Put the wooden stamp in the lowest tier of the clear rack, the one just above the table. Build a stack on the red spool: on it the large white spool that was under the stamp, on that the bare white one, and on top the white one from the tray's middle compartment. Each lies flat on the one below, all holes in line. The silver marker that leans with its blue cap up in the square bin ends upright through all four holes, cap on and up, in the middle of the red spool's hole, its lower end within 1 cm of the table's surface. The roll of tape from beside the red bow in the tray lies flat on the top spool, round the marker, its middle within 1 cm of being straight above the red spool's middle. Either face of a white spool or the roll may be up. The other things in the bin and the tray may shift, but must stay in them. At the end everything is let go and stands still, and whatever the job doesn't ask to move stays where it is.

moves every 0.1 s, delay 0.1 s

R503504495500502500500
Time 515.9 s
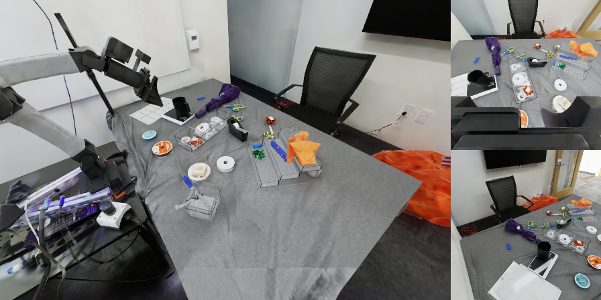C542 R427581418562566542556500417074

R506508490500504499500
R510518480501509499500
R511531470500512500500
R507536471498512503500
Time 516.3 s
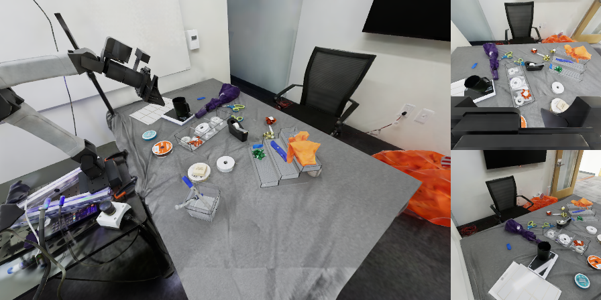C542 R431580415567562541552500415074

R508539470498513503500
R510537468499514501500
R510539464499515502500
R509540463498516502500
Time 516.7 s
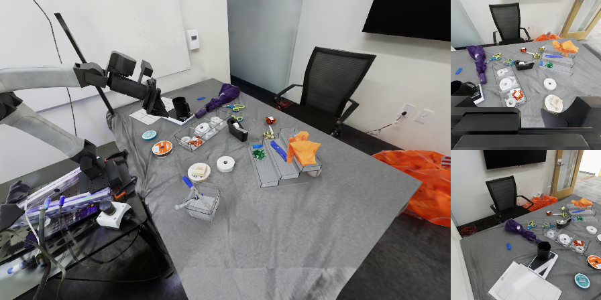C542 R436589406574560532540500408074

R510541464499516502500
R509541464499515502500
R508542464499515503500
R508544465498515503500
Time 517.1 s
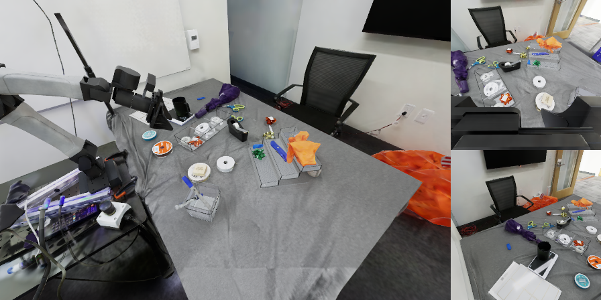C542 R442596396580556521525501403074

R507547466498515504500
R506552465498515506500
R505552465498514506500
R503549468499513506500
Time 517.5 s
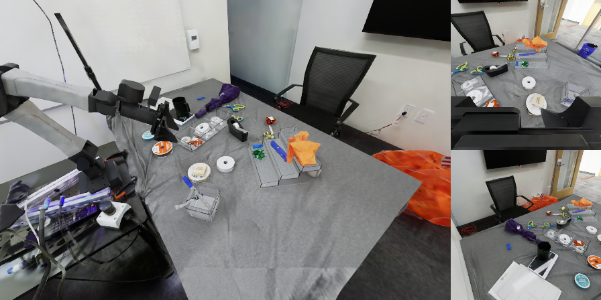C542 R448604386585552509510501401074

R498541477499509506500
R495538481499508507500
R496535483499507506500
R495536483499507506500
